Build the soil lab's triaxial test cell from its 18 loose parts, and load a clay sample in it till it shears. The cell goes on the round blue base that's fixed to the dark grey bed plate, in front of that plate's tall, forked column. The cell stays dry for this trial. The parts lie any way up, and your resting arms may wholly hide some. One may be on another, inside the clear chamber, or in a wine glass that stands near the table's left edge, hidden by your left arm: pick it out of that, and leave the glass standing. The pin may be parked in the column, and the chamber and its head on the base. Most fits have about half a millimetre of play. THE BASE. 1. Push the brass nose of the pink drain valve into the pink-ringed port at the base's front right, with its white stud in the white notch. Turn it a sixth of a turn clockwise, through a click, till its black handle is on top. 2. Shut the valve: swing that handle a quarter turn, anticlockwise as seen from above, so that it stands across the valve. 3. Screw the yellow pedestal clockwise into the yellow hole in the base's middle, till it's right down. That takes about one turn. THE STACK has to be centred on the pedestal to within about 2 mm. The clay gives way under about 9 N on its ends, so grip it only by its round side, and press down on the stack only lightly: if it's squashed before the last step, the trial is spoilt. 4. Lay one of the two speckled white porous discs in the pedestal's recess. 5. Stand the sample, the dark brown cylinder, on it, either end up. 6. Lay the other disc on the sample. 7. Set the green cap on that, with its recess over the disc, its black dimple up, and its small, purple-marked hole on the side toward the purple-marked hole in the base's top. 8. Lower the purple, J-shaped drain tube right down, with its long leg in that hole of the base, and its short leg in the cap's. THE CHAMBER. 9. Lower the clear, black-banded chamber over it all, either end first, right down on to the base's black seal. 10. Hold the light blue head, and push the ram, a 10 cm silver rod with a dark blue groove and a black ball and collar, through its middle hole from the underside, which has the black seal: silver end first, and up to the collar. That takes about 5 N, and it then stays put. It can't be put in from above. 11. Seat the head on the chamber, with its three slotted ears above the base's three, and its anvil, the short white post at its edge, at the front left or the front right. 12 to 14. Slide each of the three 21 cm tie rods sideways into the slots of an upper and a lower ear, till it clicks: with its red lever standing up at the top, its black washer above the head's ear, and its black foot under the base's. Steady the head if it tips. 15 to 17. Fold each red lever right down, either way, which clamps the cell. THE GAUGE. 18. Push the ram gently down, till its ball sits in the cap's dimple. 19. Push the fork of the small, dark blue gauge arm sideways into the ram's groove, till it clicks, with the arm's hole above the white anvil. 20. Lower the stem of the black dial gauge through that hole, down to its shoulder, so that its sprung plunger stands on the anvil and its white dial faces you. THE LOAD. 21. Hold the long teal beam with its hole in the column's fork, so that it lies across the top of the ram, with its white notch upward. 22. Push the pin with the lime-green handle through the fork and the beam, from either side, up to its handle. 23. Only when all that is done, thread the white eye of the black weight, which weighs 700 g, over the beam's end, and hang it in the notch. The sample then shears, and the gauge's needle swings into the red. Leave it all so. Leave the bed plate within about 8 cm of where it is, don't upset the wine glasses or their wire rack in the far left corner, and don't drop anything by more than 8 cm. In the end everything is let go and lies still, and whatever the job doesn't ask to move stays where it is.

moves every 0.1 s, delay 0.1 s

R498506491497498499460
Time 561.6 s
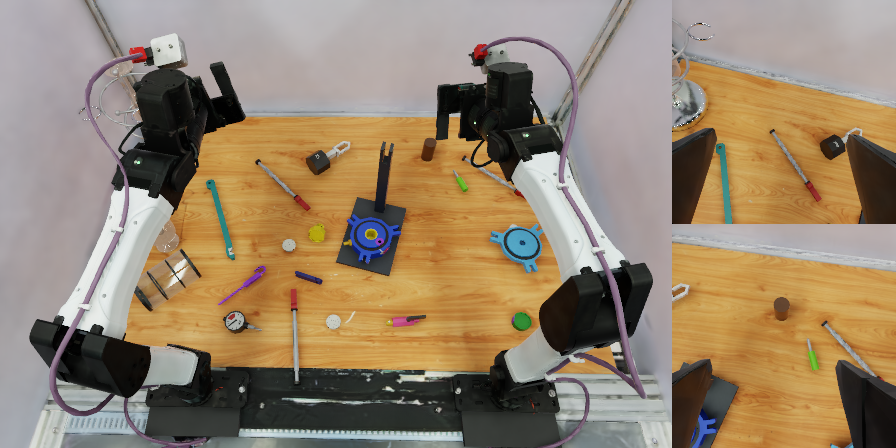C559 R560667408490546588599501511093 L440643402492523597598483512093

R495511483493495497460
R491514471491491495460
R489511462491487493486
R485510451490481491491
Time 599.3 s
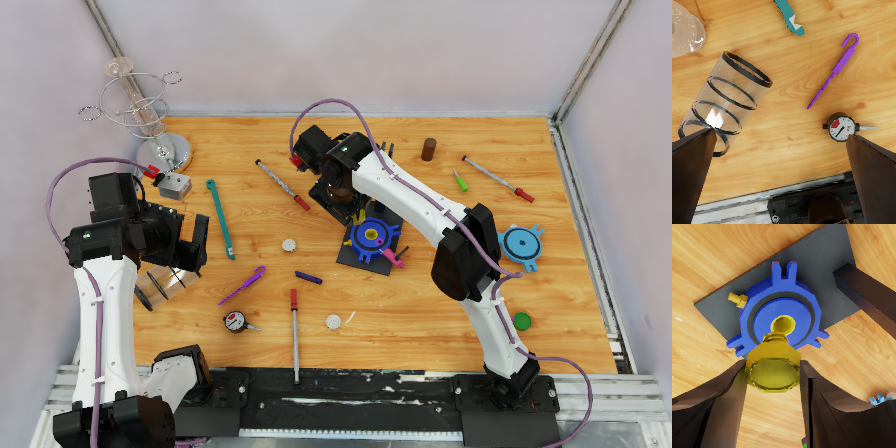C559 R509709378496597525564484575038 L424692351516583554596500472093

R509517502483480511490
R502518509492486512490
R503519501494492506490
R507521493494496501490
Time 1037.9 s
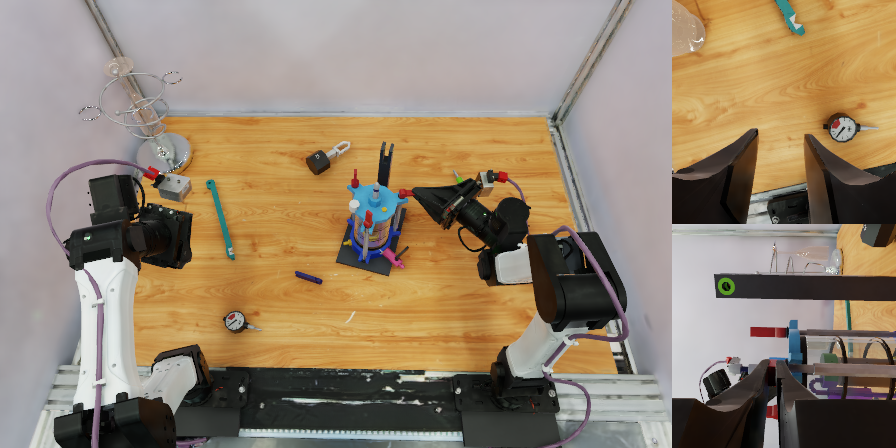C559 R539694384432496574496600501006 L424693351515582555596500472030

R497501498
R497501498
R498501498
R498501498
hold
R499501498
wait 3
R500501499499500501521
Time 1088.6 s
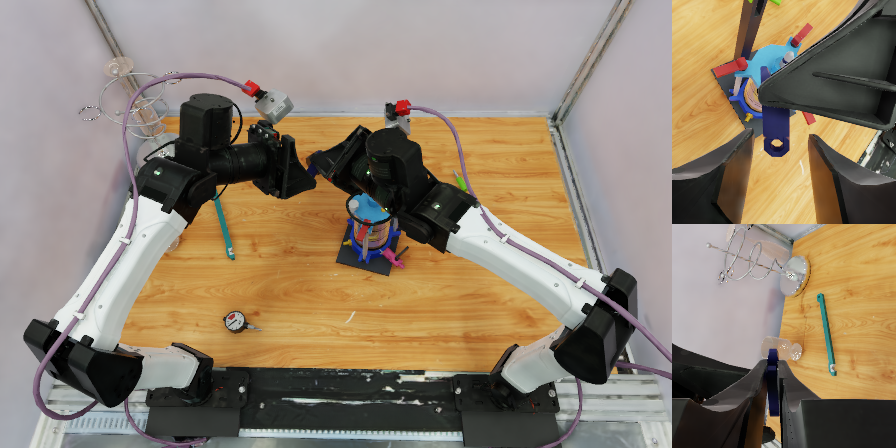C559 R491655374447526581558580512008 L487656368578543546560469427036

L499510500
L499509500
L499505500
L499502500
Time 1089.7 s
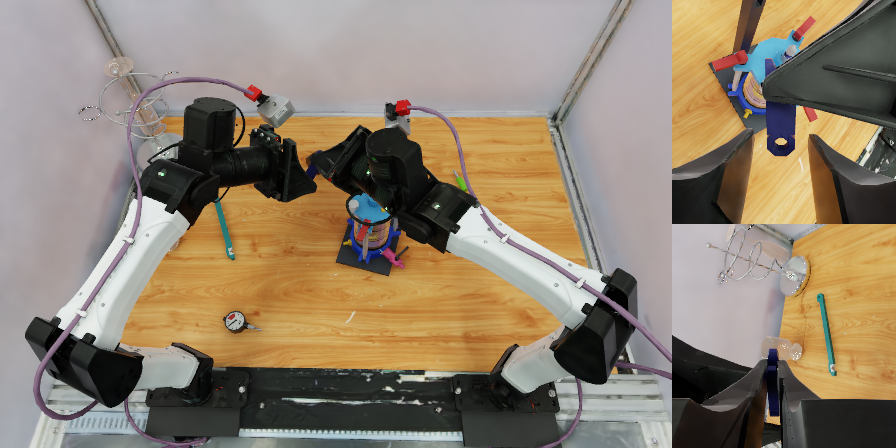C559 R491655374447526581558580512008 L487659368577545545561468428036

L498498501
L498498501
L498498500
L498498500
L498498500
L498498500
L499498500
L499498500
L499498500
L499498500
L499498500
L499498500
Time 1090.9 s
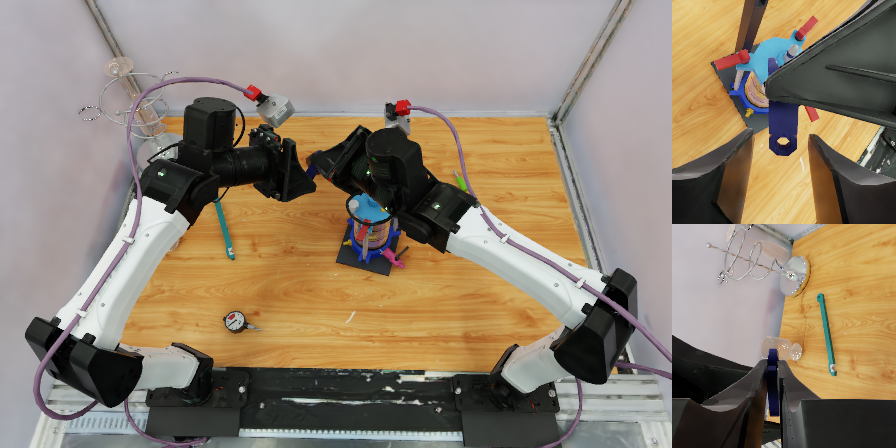C559 R491655374447526581558580512008 L487659368577545546562468428036

hold
hold
L500500501500500500463
L500500501500500500463
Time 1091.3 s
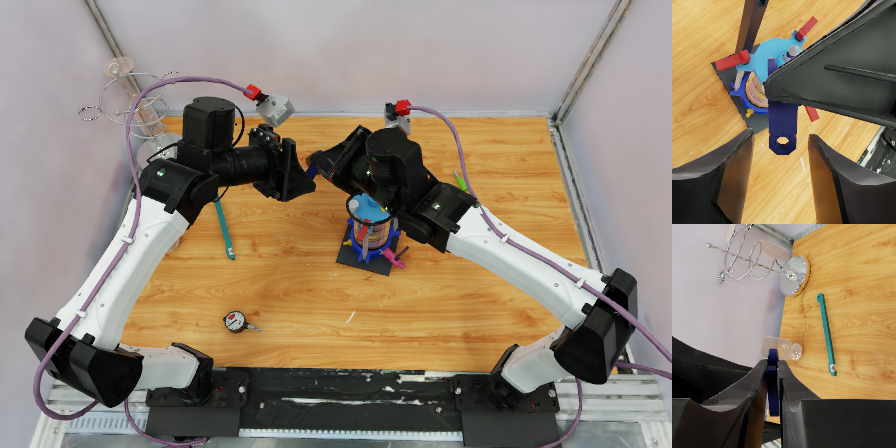C559 R491655374447526581558580512008 L486659368577545546562468428025

L500499500500500500475
L500500501500500500482
L500500501500500500482
L500500501500500500482
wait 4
R500500500500500500532
R500500500500500500532
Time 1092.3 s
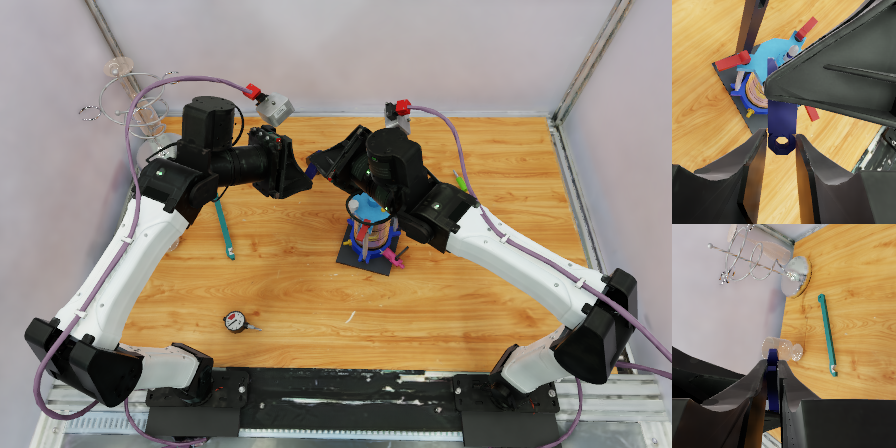C559 R491654374447525581558581513010 L486658368577545546562469428018

R500500500500500500528
hold
hold
hold
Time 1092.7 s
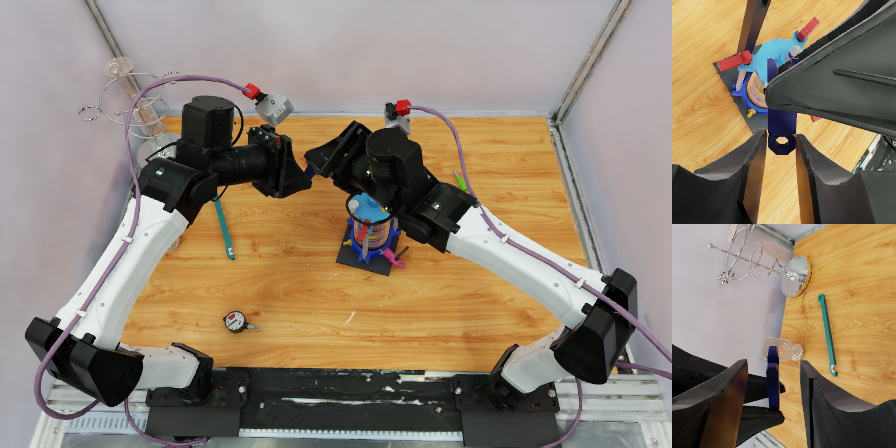C559 R491654374447525581558581513039 L486659369576545546562469428018

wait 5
R505505496498501498500
R509509491497503496500
R517508481497503495500
R525505473498503494500
R535511466498501491500 L497508497499501505490
R542520464498500488500 L494516495497502510490
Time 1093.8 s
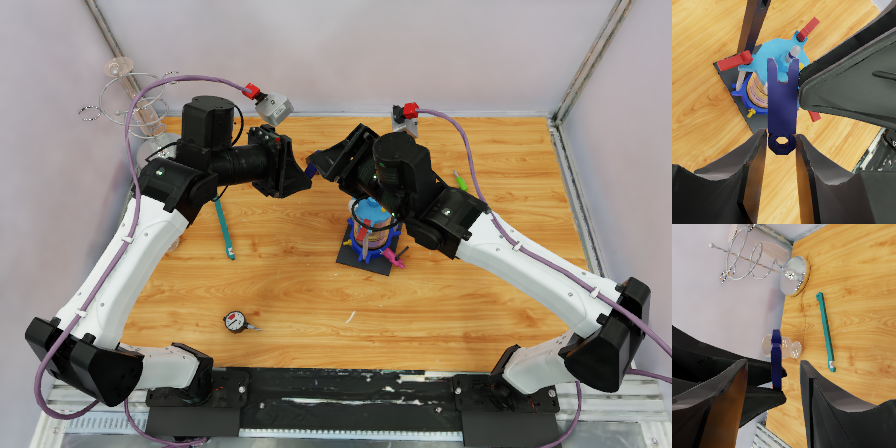C559 R495650368448524582558580513039 L486659369576545546562469428018

R550539472497501479500 L492524495498505517490
R555553479496502471500 L492528495498508521490
R558561485494501463500 L494532496499514526490
R560564487493501458500 L495535495499519530490
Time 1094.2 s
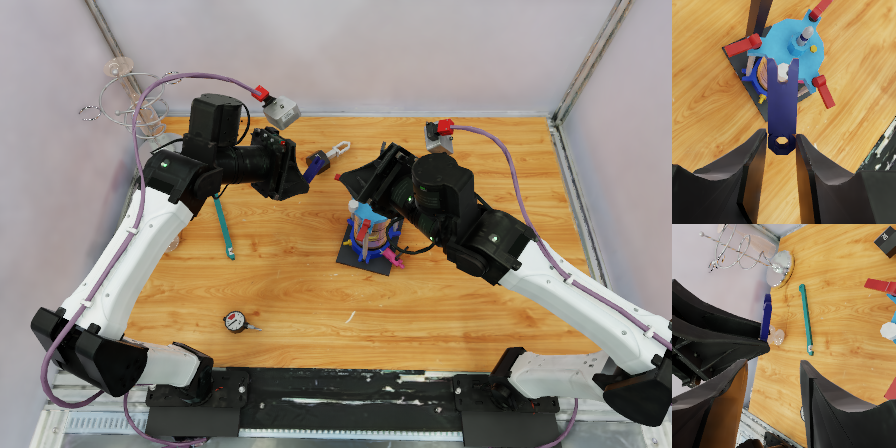C559 R509654359451530582568572514039 L485664369571557541562477425018

R559562487491498456500 L496538496499523532490
R557560482489494456500 L496541495499526534490
R555555480486491457500 L498541495499527533490
R555548478485489459500 L500540497499528531490
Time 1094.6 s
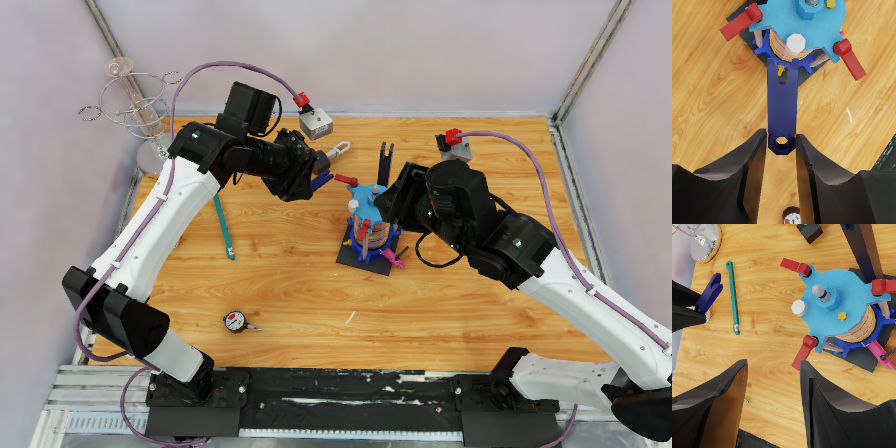C559 R524666356464550579589544512039 L487674371560575527547493412018

R555540478484487464500 L505537499499524526490
R555538478484486466500 L509534502499521521490
R556540478482485470500 L517526507500513512490
R555538476482484473500 L524517512502507505490
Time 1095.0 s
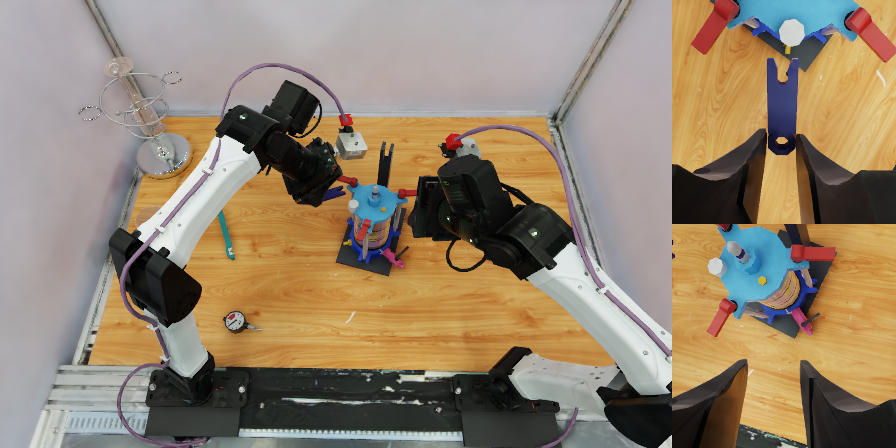C559 R540674353476568569597518516039 L493685373548586515527501404018

R554536478484484479500 L520510506501504501490
R553536479486485484500 L516505500499503500490
R549536487492487489500 L509501496
R544536493496489492500 L505499496
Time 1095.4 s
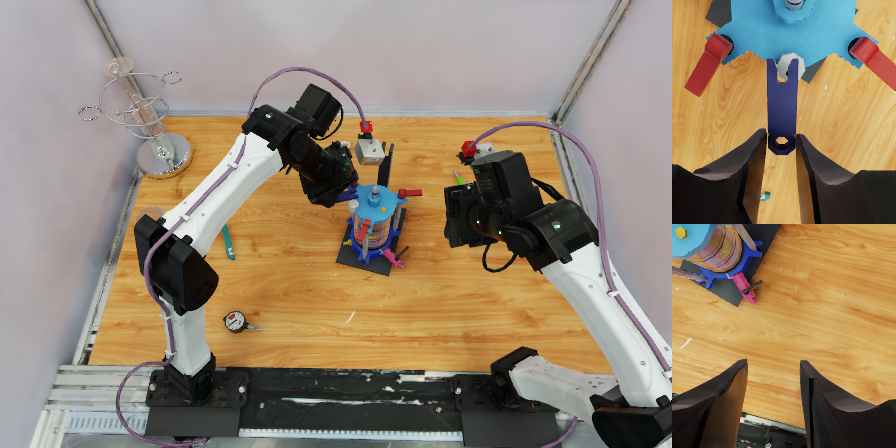C559 R557679351483576562598504521039 L498687376548587514524502403018

R535535494497491495500 L502501495
R527531495498493498500 L500501494
R520530491496497498500 L500502494
R517529486493500498500 L500502494
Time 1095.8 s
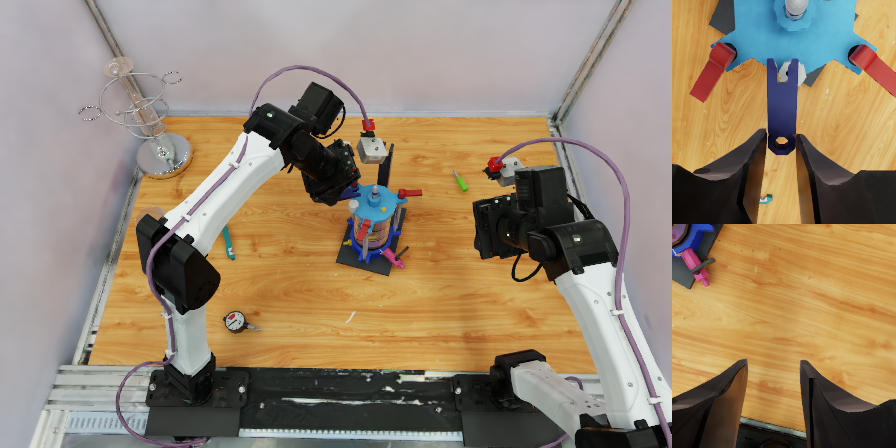C559 R569687349485577562597500522039 L498687376549586514524502403018

R509523488492500498500 L500502494
R505519491493499499500 L500502494
R501517492493499500500 L500502495
R501517492493499500500 L500501497
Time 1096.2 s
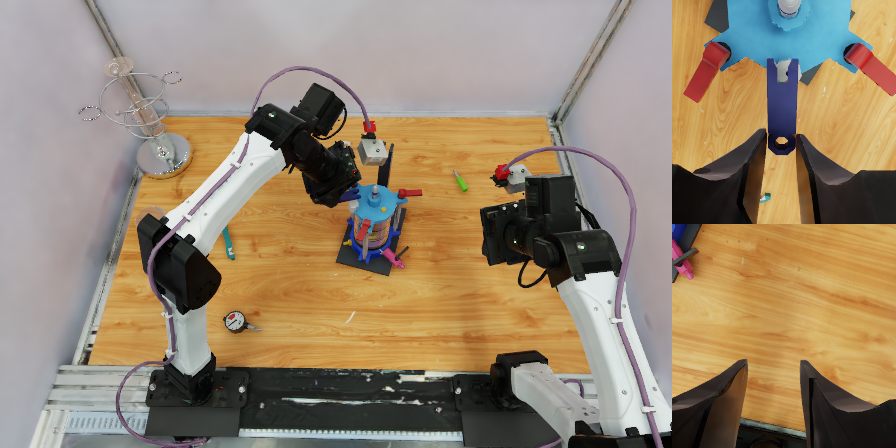C559 R571688348487578562598499522039 L498688375548587512523501403018

R500516492493499500500
R500516492493499500500
R500514493494499500500
R500510494495499500500
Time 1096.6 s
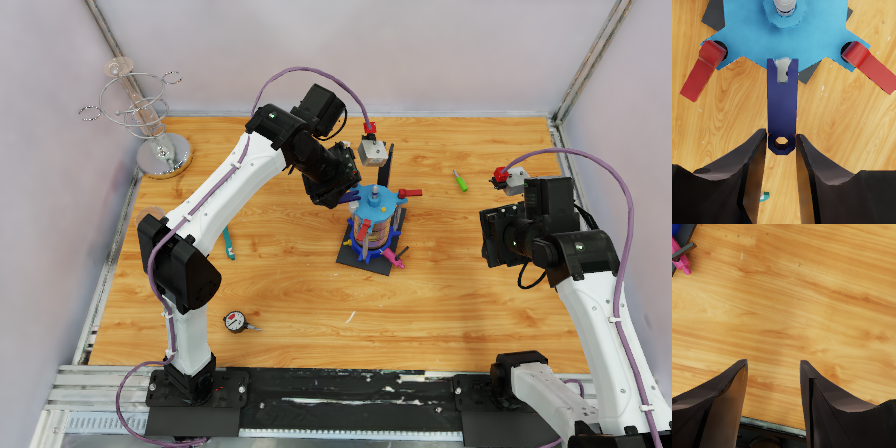C559 R572691347487579559597500522039 L498688374548587512523501403018

R500506496496499500500
R500503498
R500502499
hold
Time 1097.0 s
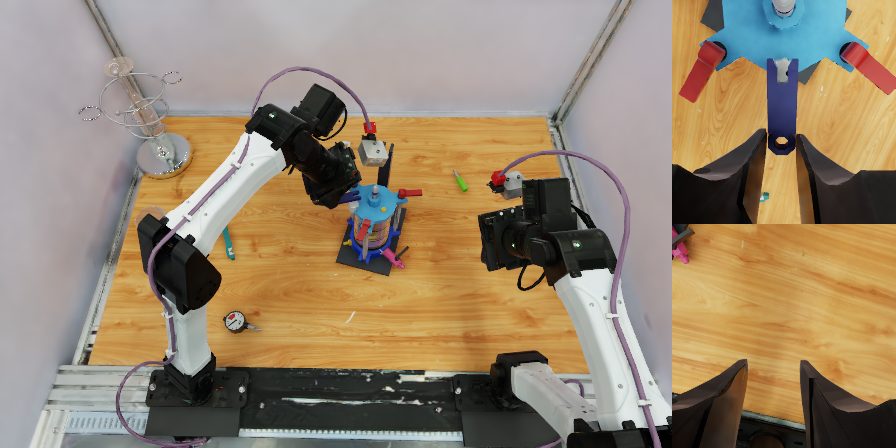C559 R572693346486582556597500523039 L498688374548587512523501403018

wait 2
L502500500
L505500501500499501490
L507500501
L510499503
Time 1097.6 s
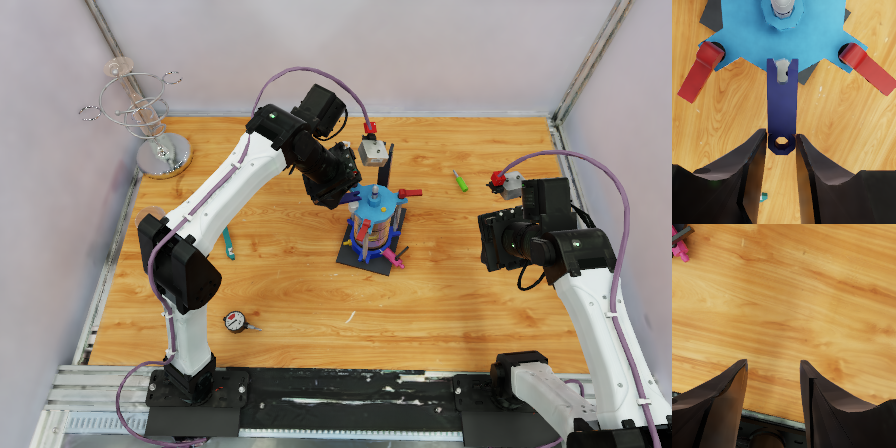C559 R572693346486582556597500523039 L499688374548587511523500403018

L510499504
L509497506
L507498505502500501490
L505497506
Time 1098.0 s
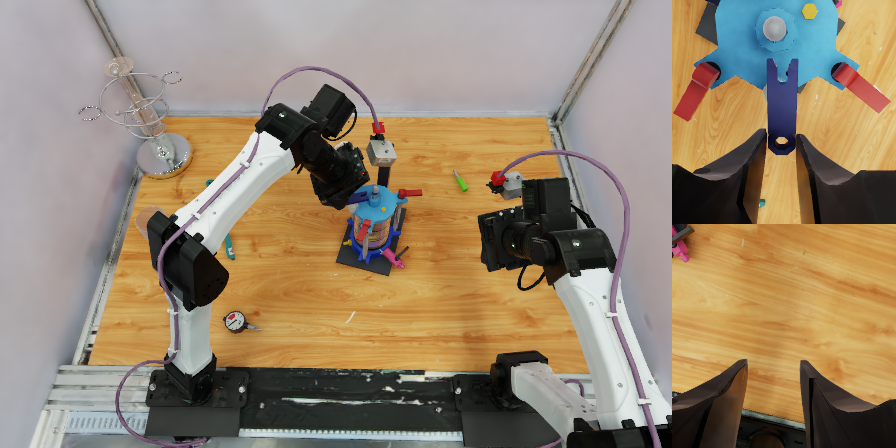C559 R572693346486582556597500523039 L503688374549587510523499403018

L503498505
L502498505
L501499505
L501499504
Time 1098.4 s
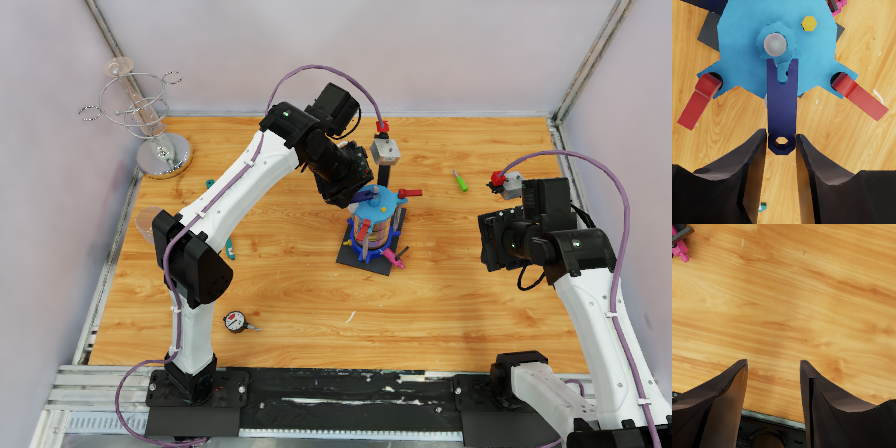C559 R572693346486582556597500523039 L504688374549587510522499402018

L500498504
L500498504
L499498504
L499498505
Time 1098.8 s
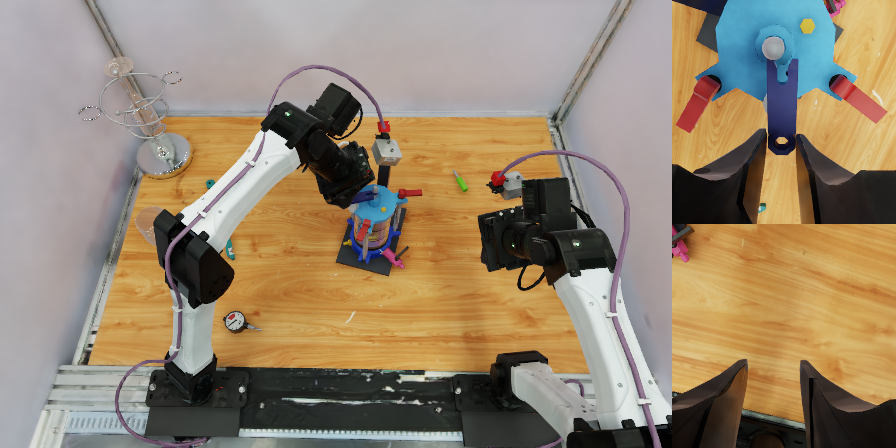C559 R572693346486582556597500523039 L505688374549587510522499402018

L499499504
L499500503
hold
hold
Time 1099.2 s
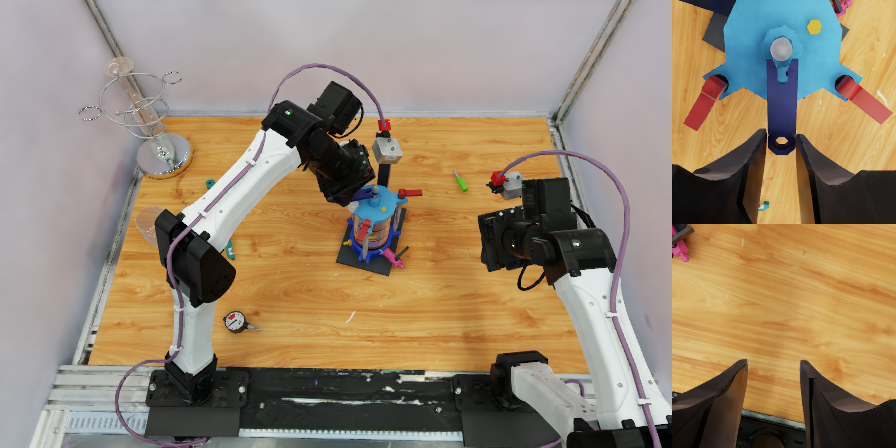C559 R572693346486582556597500523039 L505687375547587512523501403018

hold
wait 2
L502499500
L503499500
L504499501501501499490
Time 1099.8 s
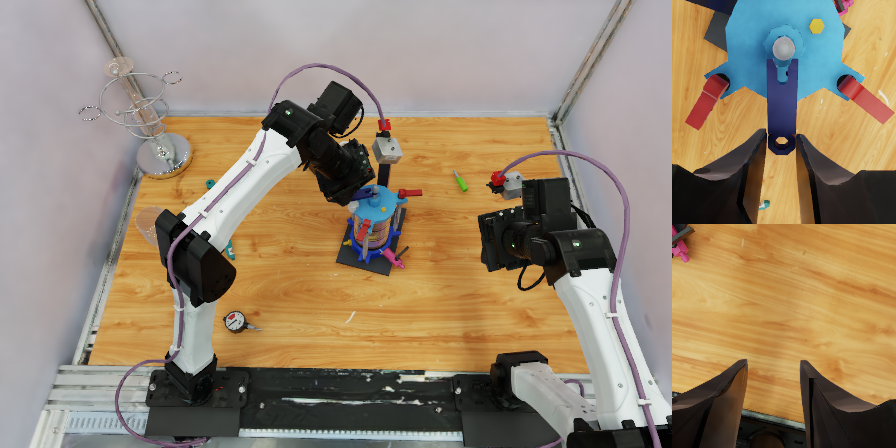C559 R572693346486582556597500523039 L505687376547587512523501403018

L504500500
L503500501
L504500501
L504500502
L503500501
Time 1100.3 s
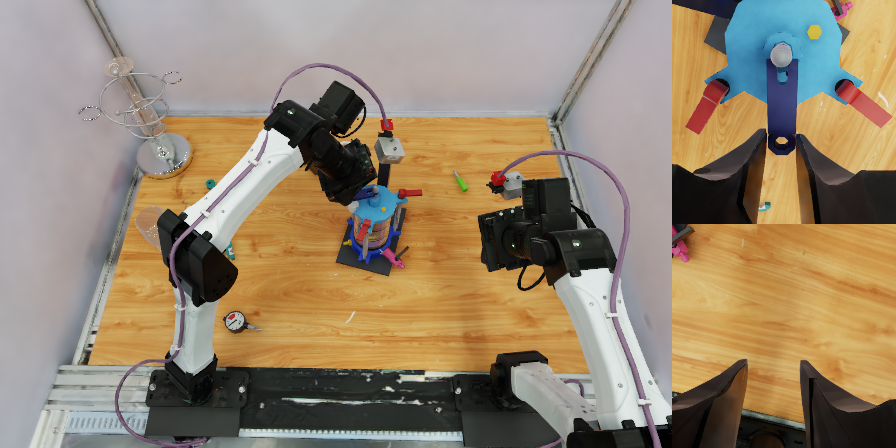C559 R572693346486582556597500523039 L506687376547587512522502403018

L502500501
L502499501
L502500501
L502500501
L502500501
L502501501
L502501501
L502501501
L502501501
L502501501
L502501501
L502501501
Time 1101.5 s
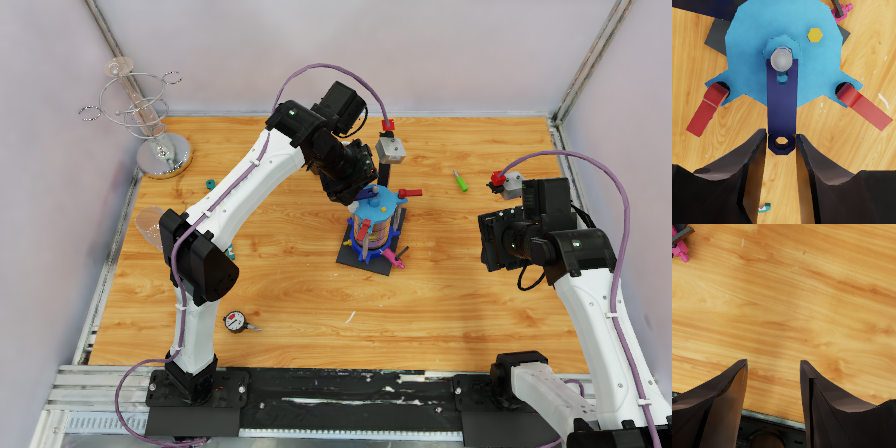C559 R572693346486582556597500523039 L506687376547587512522502403018

hold
hold
hold
hold
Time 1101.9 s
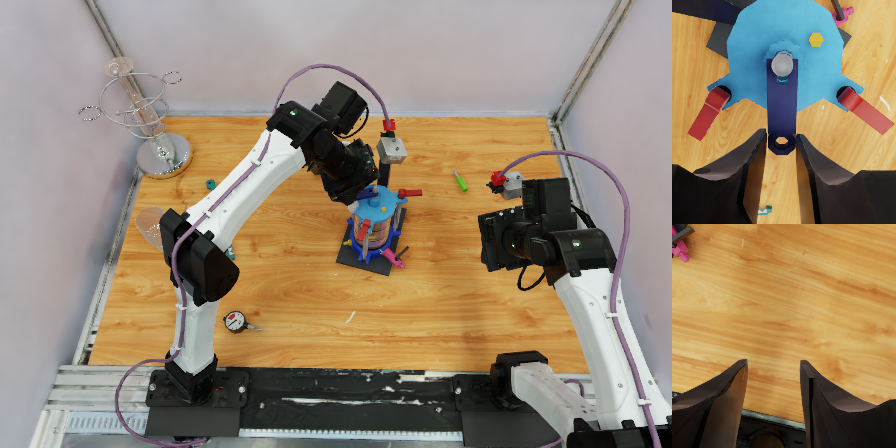C559 R572693346486582556597500523039 L507688376548587513522502403018

hold
L501500500
L503501500
L504501500
L506500501
L505500501
L505500502
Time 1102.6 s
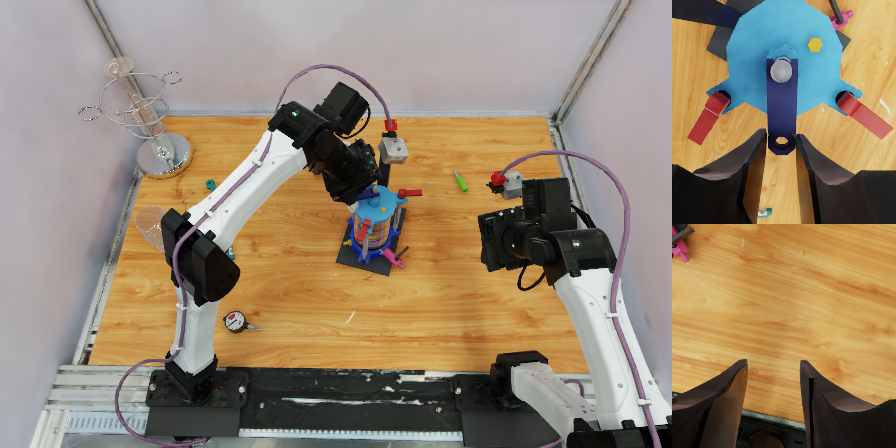C559 R572693346486582556597500523039 L508688376548587513522502402018

L503500501
hold
hold
hold
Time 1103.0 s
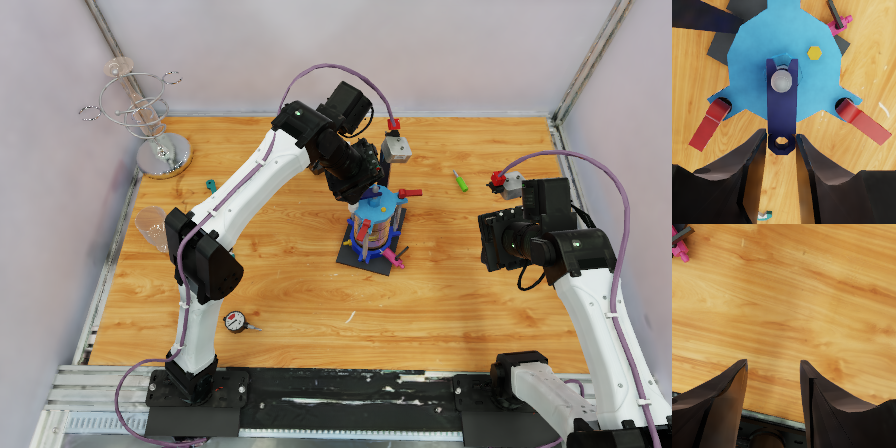C559 R572693346486582556597500523039 L509688377549586513522502402018

L500500500500500501522
L500500500500500500522
L500500499500500500521
hold
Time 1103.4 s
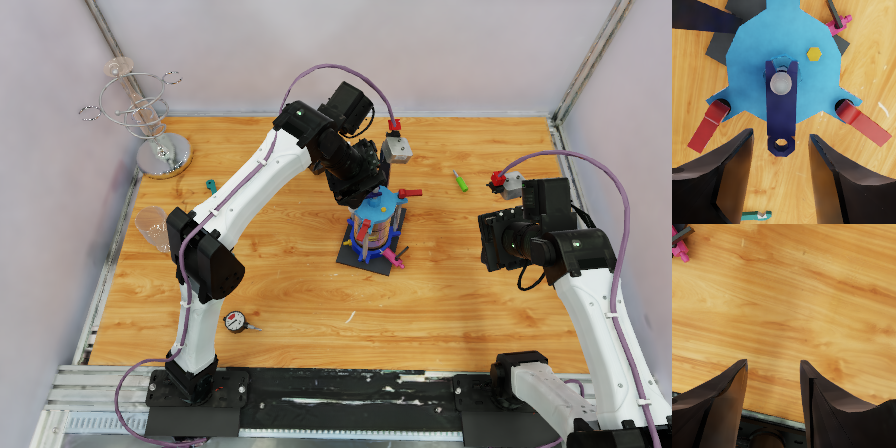C559 R572693346486582556597500523039 L509688377548587512522502402039

L498498500
L499498500
L499498500
L498498500
L499498500
L499498500
L499498500
L499498500
L499498499
L499498500
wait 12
L493498494498501502527
L487498489495501503527
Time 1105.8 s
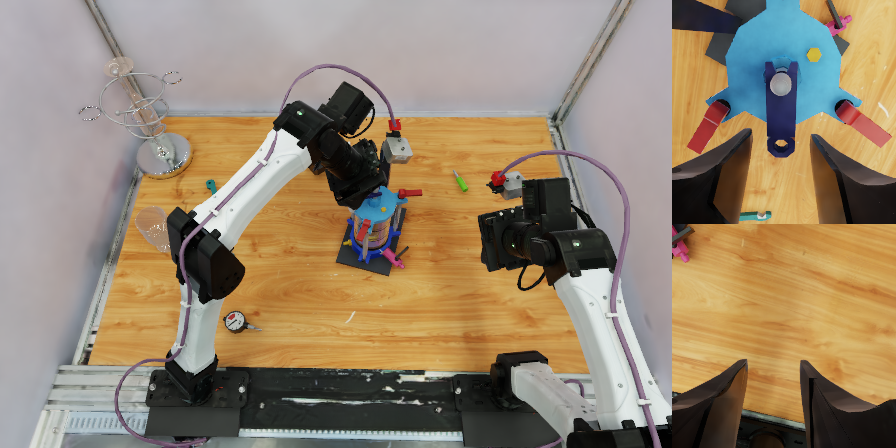C559 R572693346486582556597500523039 L509688377548587512522502402046

L482490487495500503519
L480482487495498502500
L472477492497492501500
L464476497498486501500
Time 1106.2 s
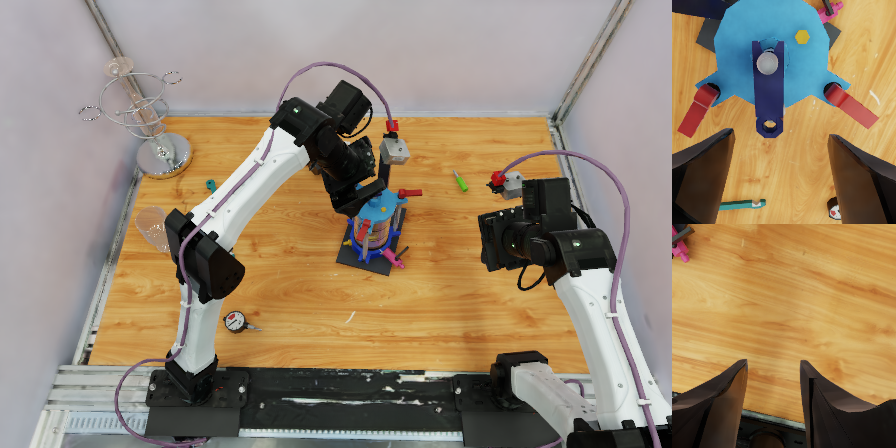C559 R572693346486582556597500523039 L506684374546588510522500403065

L460485500496476500500
L460494503494469498500
L462509498489462500500
L465518496485458500500
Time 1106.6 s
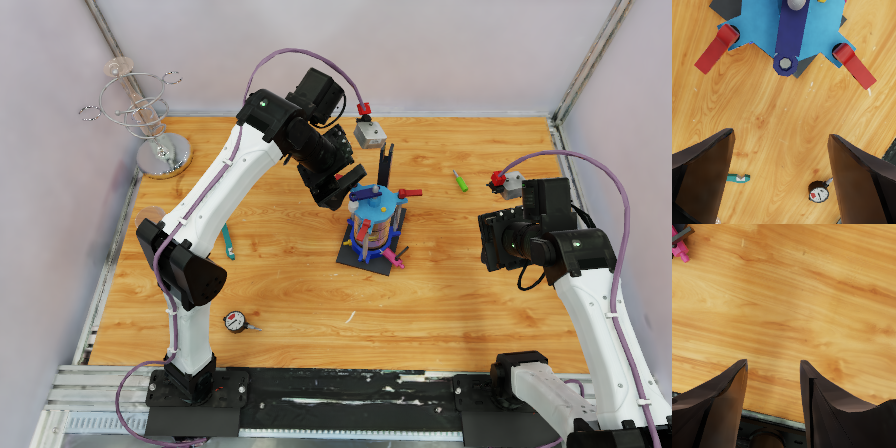C559 R572693346486582556597500523039 L494678373544588518544495411065

L469522494484456500500
L471524491483455500500
L471523490484454500500
L472522490485453500500
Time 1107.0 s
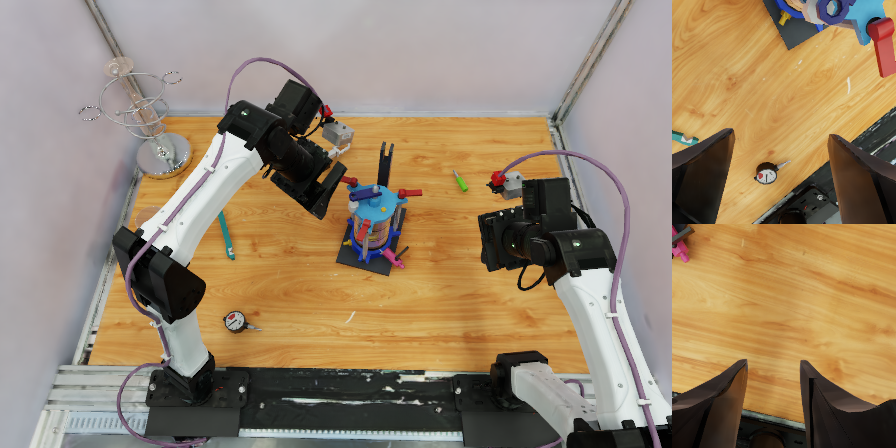C559 R572693346486582556597500523039 L485684368536592519575484436065

L473522490485453500500
L473524490485452500500
L474526489486452500500
L473527488486452501500
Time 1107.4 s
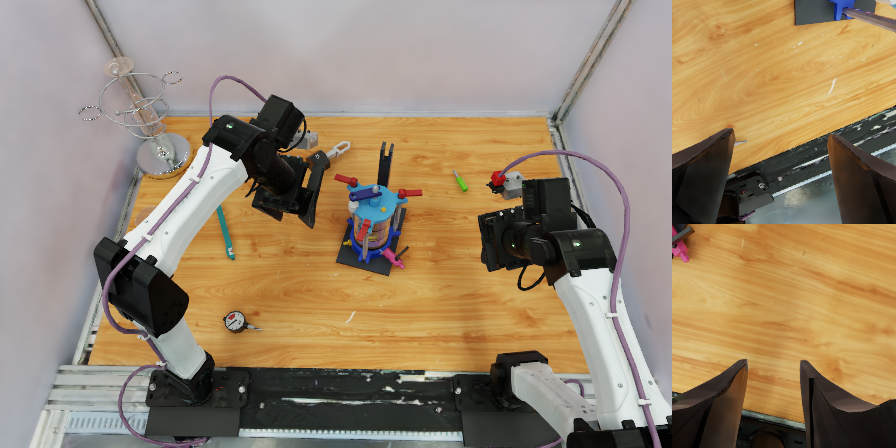C559 R572693346486582556597500523039 L477689363528594518594477476065

L473527487487452501500
L473527488488452502500
L473529487488452502500
L472530486489452502500
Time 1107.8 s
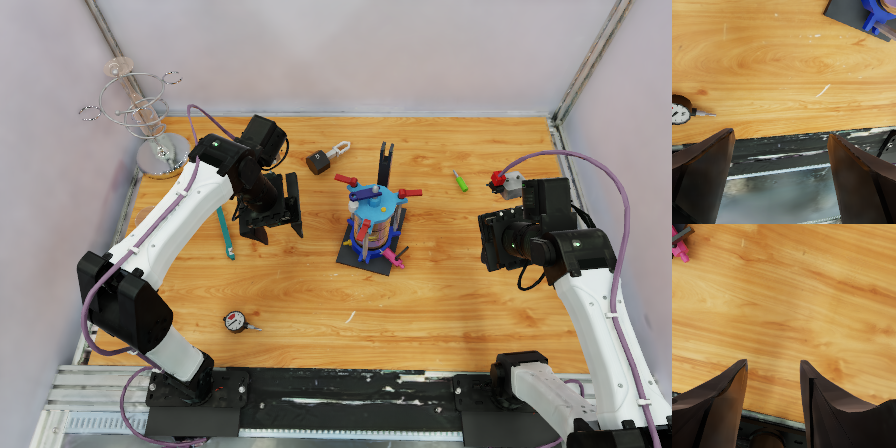C559 R572693346486582556597500523039 L470695358520597516595477520065

L472531486489452503500
L471532485490453503500
L471533485490454504500
L470535483491454504500
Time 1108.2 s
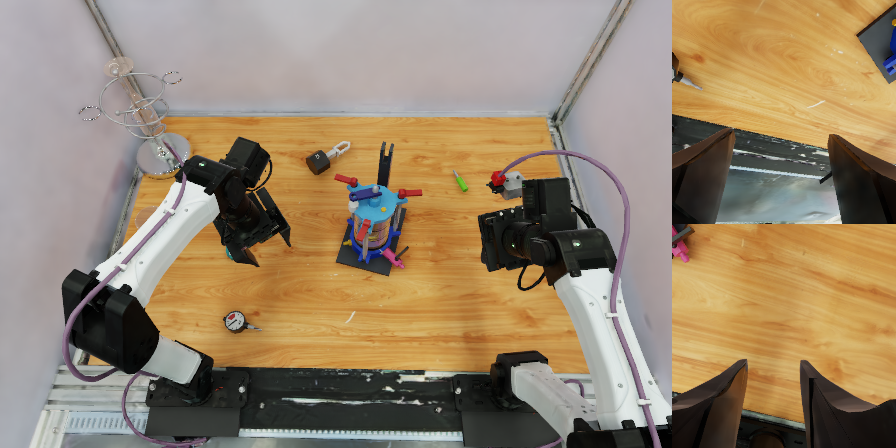C559 R572693346486582556597500523039 L463702352513598513579482559065

L468536482491456504500
L467538481492457505500
L466541478493462505500
L465544475493467505500
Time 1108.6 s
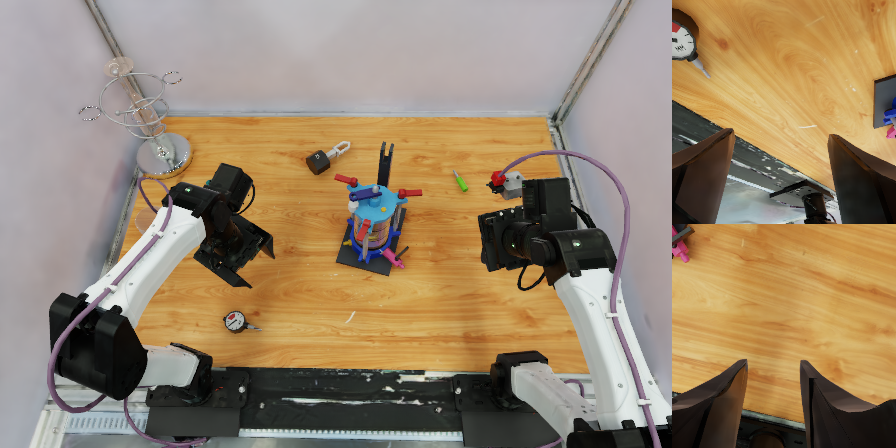C559 R572693346486582556597500523039 L454711345507599509550488586065

L465545473494477504500
L465545472495485504500
L469541475496493504500
L474538476496497503500
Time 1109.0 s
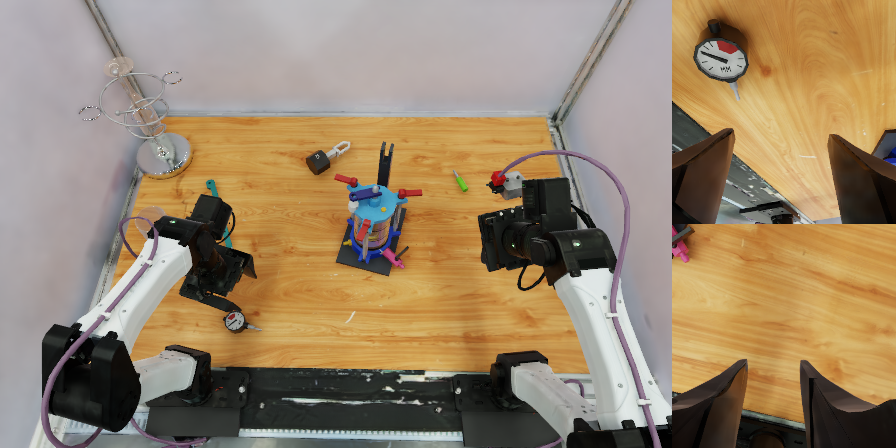C559 R572693346486582556597500523039 L445722337504600507531492595065

L480529476493499503500
L483524473491499503500
L489517477491500503500
L492514481492501503500
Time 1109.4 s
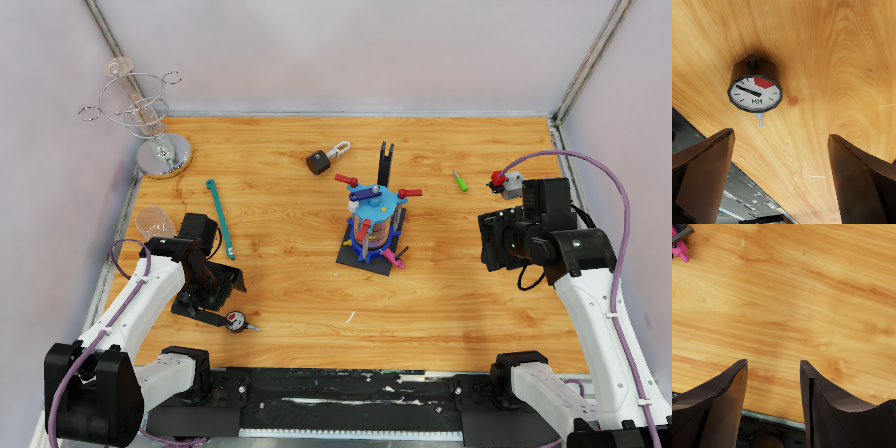C559 R572693346486582556597500523039 L441727333503600506529494596065

L494511484492501502500
L494511485492501502500
L494511485492501502500
L495511485492501502500
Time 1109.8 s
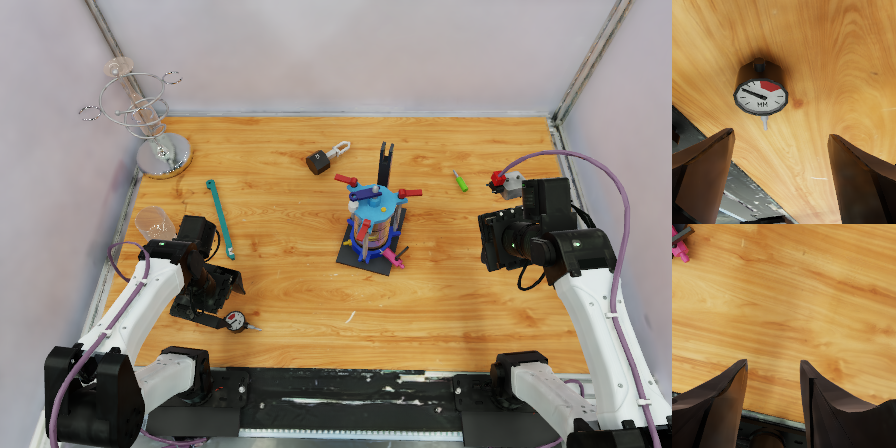C559 R572693346486582556597500523039 L441727333503600505529494596065

L495510486493501502500
L496507489494501502500
L497504494497500502500
L498501497
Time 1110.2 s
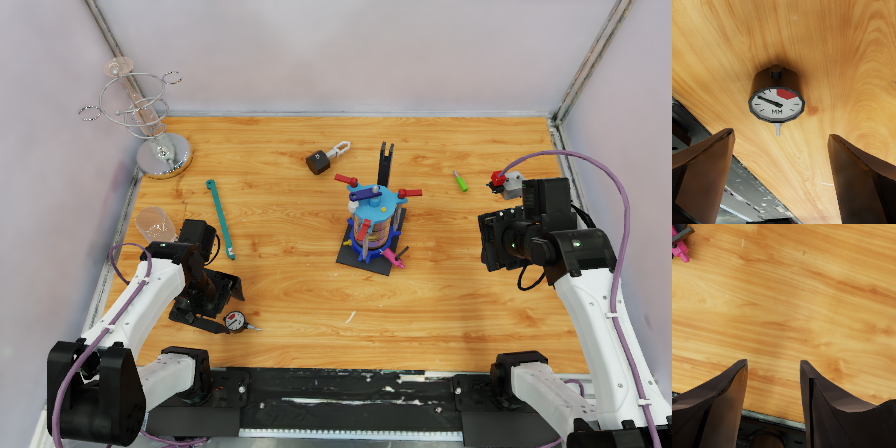C559 R572693346486582556597500523039 L440730330502600500530499595065

L498501499
hold
hold
hold
